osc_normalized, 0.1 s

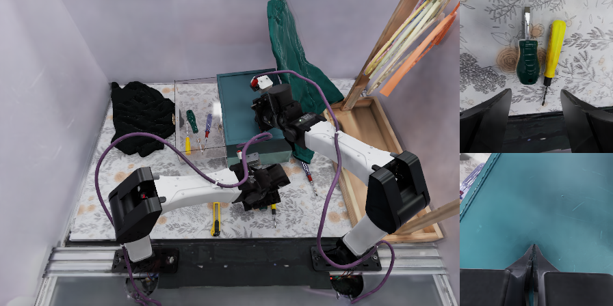R 412 -52 183, 73 44 -52, 53 -85 2, 0. L 164 -63 72, 38 -20 -90, 16 -95 27, 56. Camera -129 21 853, 52 2 -85, -1 -100 -3

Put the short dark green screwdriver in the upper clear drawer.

[0.000, 0.000, 0.000, 0.000, 0.000, 0.000, 1.00, 0.002, 0.000, 0.002, 0.000, 0.000, 0.000, -0.33]
